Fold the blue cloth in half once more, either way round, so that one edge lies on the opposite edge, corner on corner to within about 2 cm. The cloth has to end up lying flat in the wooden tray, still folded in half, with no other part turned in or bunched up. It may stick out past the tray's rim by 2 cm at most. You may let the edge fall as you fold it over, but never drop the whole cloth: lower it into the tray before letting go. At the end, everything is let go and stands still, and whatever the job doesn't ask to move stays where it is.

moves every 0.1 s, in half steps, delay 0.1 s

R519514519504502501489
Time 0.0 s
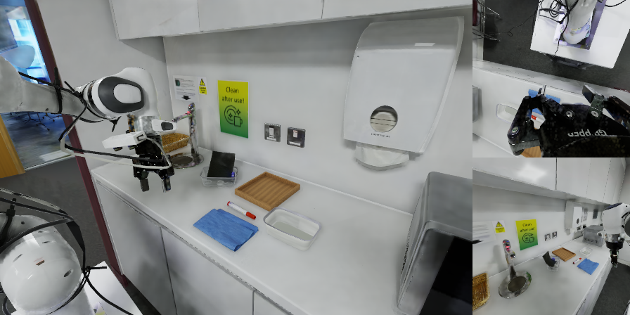C524 R440594394511595470414525544087e371518313

R539526538509506503489
R554538552514508504492
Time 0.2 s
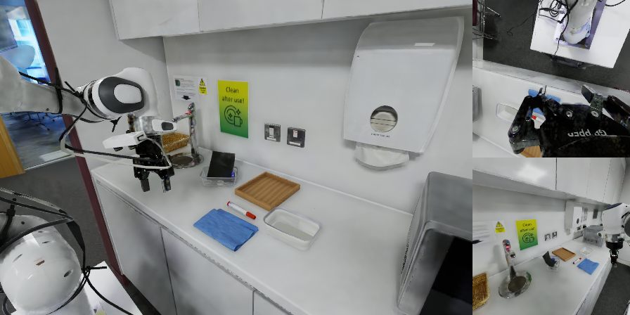C524 R441595395512595470414524544080e371517314

R565544559516512505490
R569546566517514507490
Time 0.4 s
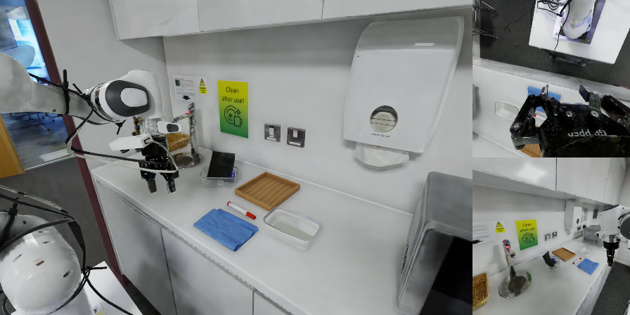C524 R445597398511596473414523546076e373516316

R565542567517514507490
R567540571519514507488
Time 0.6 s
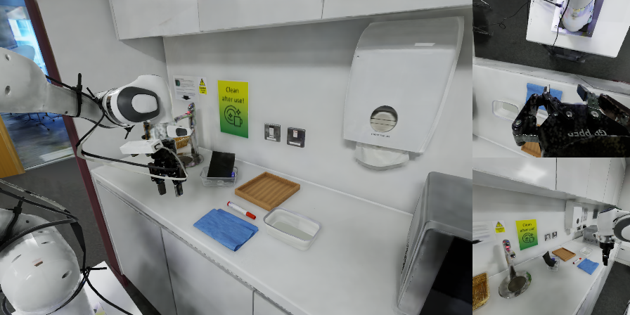C524 R449601402510597477415520549067e377514320

R567540573519514507490
R567538573519514507492
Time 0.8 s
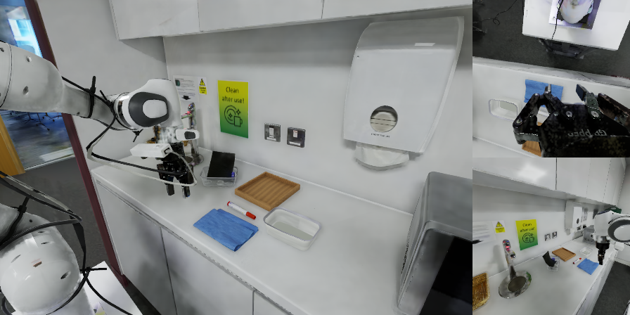C524 R454605406508598481416517551059e380513324

R567538573519516507489
R567538573517516507489
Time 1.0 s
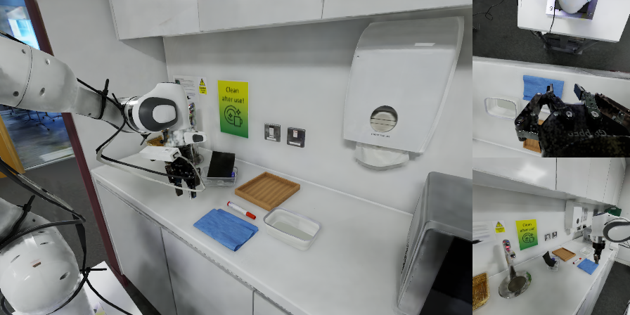C524 R458608411507599485417514554054e384512328

R564536570517514507492
R550526553513512507500
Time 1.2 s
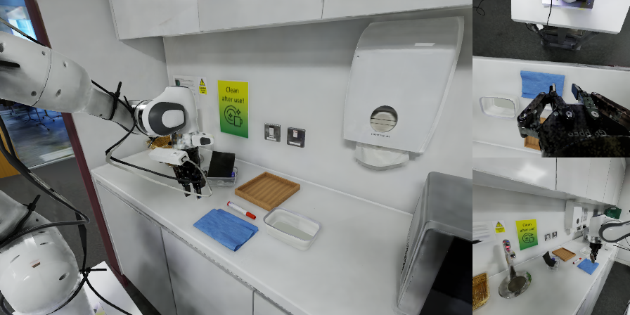C524 R463611415505599489418511557044e388511332

R544522547512510505490
R539516542512508505490
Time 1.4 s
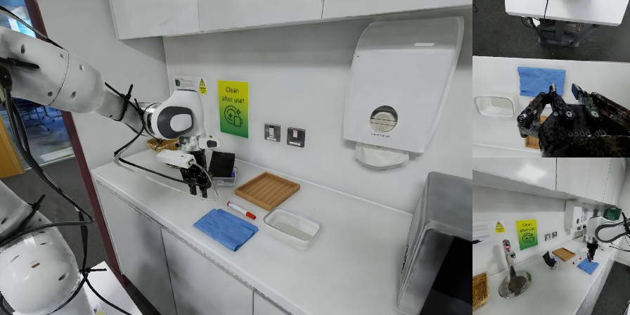C524 R466613419504600491420508559044e392510336

R535514539511508503490
R532512536509506503500
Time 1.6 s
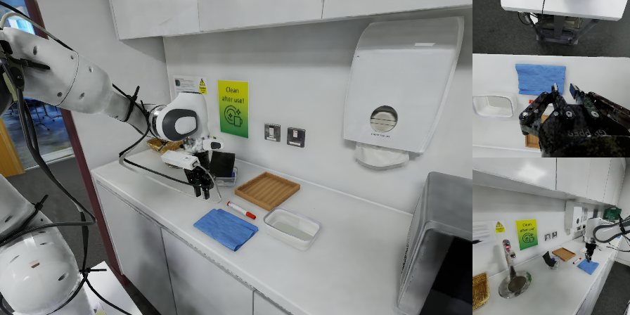C524 R468615421503600494421506561035e394510338

R531510530508506504500
R527508527508504504500
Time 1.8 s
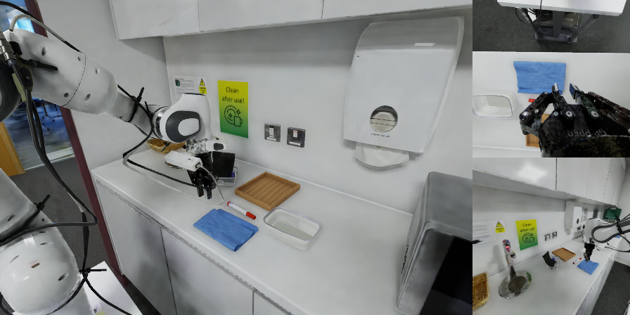C524 R470616423503600495421505562034e396510340

R524506524508504504500
R524506522507504502500
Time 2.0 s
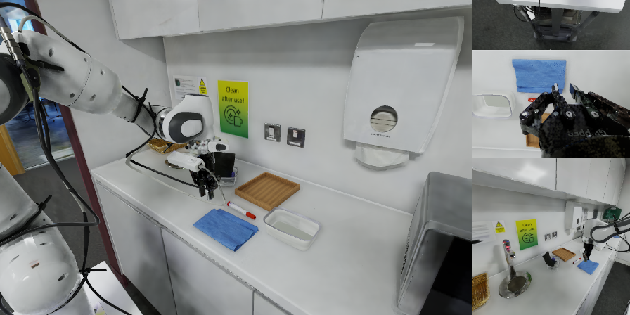C524 R472617424502600496422504562034e397511341

R522506522507502502500
R521504521507502502500
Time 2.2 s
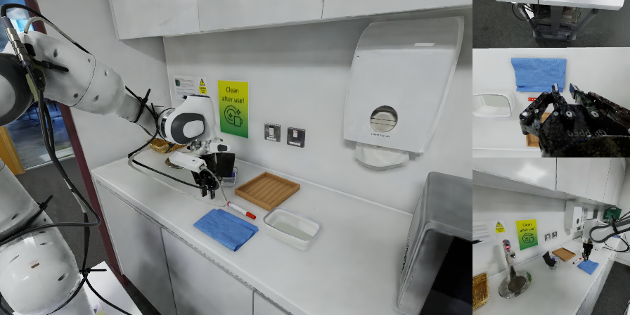C524 R473618425502600497422504563034e398511342

R518502517507502502500
R514500512505502503500
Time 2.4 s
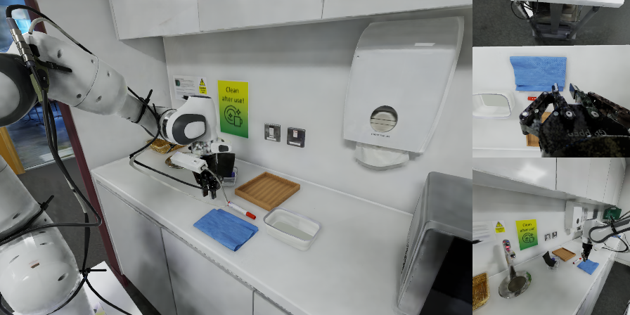C524 R473618426502600497423503563034e399511343

R511498509
R509498510
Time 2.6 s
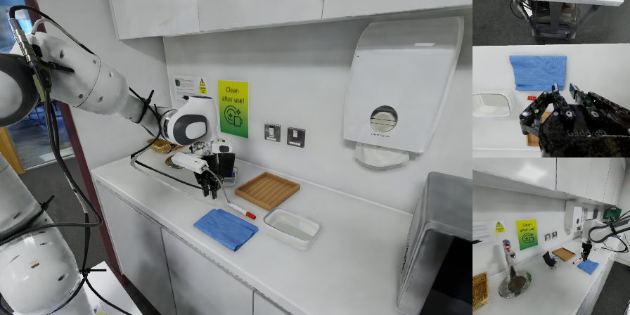C524 R474618426502600498423503564034e399511344

R509496508
R509496508
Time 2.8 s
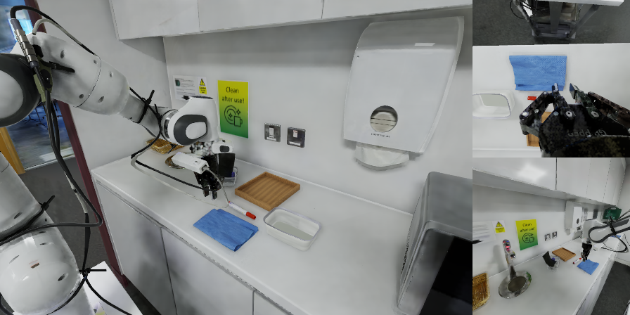C524 R474618427501600498423503564034e399511344

R508498506
R506498505
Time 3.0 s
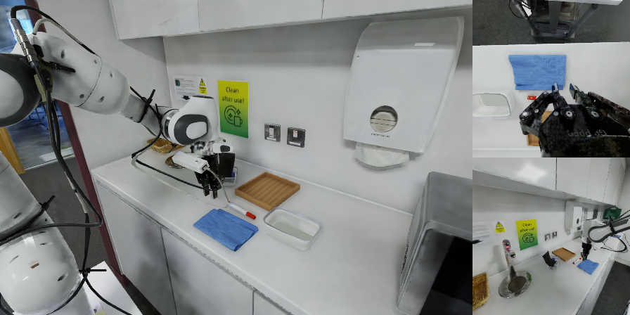C524 R474618427501600499423502564034e400511344

R503500503
hold
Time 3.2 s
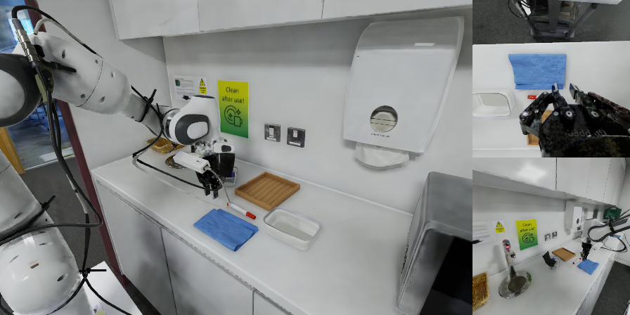C524 R475618427501600499423501564034e400511344

hold
hold
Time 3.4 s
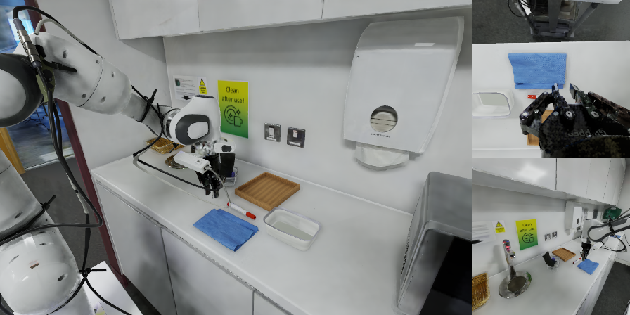C524 R475618428501600499423501564034e400511344

hold
R489528497
R478554496
R469572495
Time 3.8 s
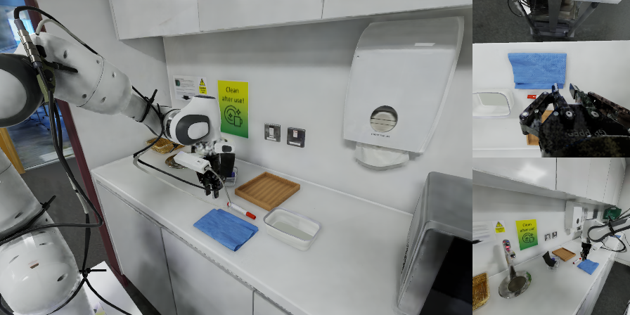C524 R475619428501600500423501564034e400511345

R467568494
R471562494
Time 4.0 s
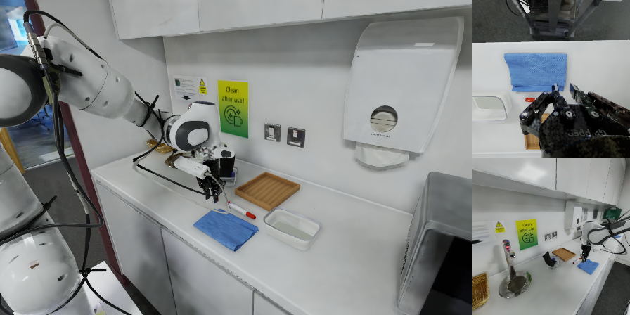C524 R474624427500600499423501564034e401511346

R478550496
R483544499
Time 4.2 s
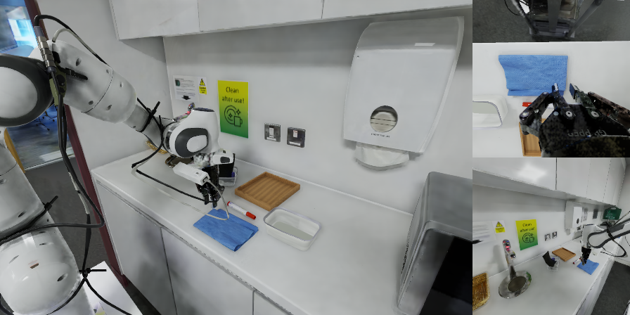C524 R473628427500600499423501564034e402511347

R485538498
R485534500
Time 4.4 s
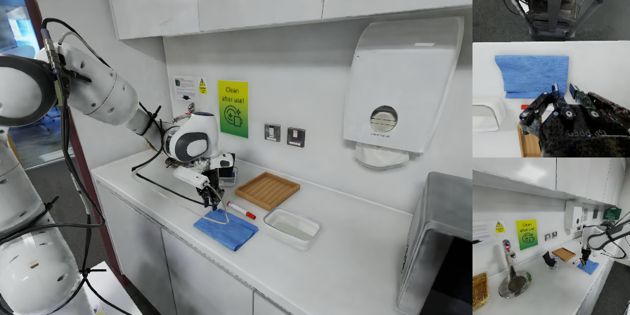C524 R473631427500600499423501564034e403512348

R485524500
R484520501
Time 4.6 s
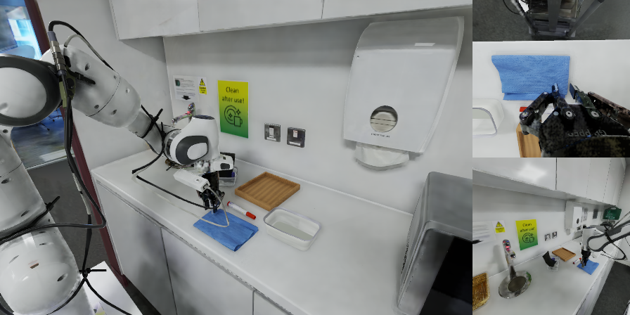C524 R473634427500600499423501564034e404512349

R484518501
R483520499
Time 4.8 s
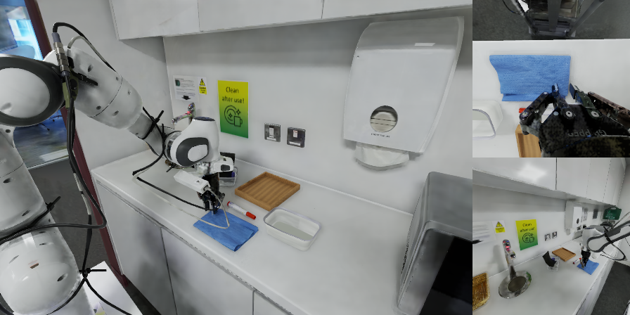C524 R473635427500600499423501564034e404512349

R483524499
R483522499
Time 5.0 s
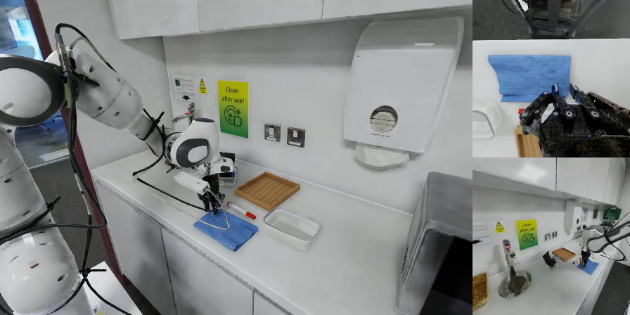C524 R473636427500600499423501564034e405512350

R483516499
R484510501
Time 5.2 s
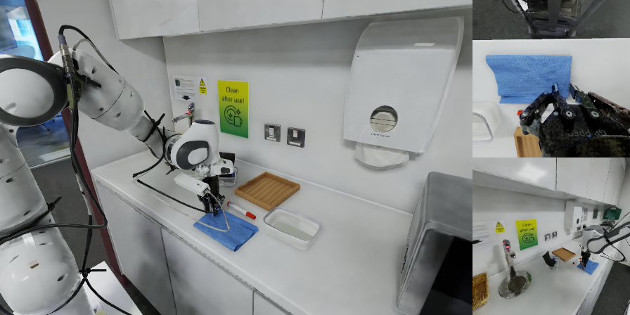C524 R473637427500600499423501564034e405512350

R484506501
R484504501
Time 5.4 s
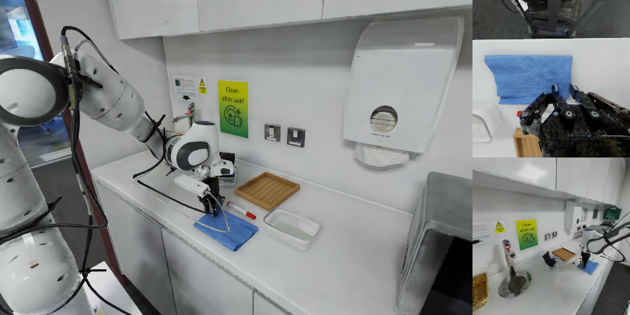C524 R473638427500600499423501564034e406512351

R485502498
R489500497
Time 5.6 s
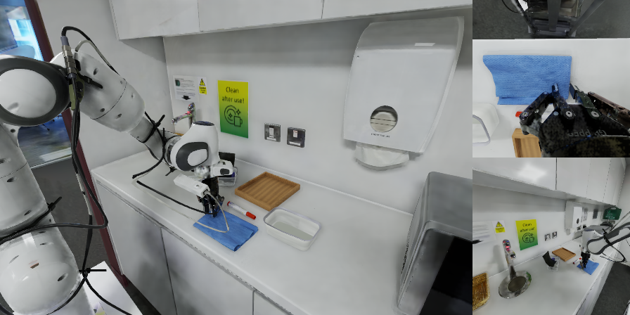C524 R472638427500600499423501563034e406512351

R491500497
R494498495
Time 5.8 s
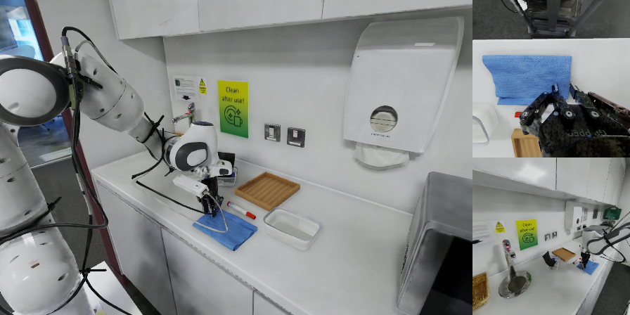C524 R472638428500600500423501564034e405512351

R496498495
R498498494
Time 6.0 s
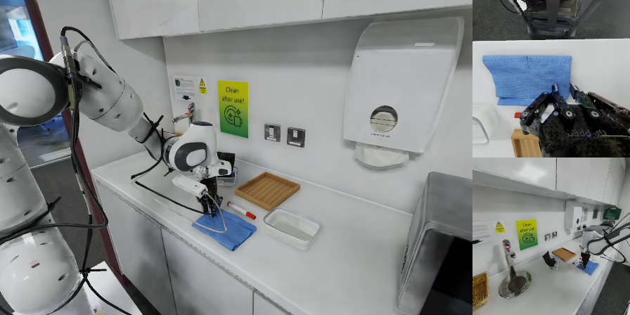C524 R471638427500600500423501564034e405512350

R499498496
hold
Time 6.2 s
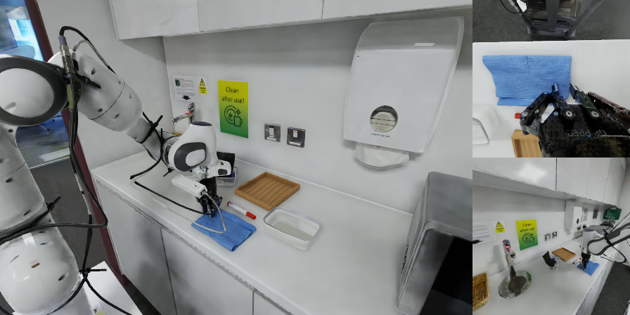C524 R471638427500600499423501564034e405512350

hold
hold
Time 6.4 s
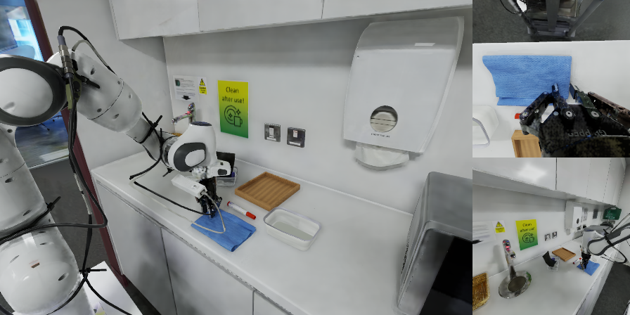C524 R471638427500600499423501564034e405512350

hold
hold
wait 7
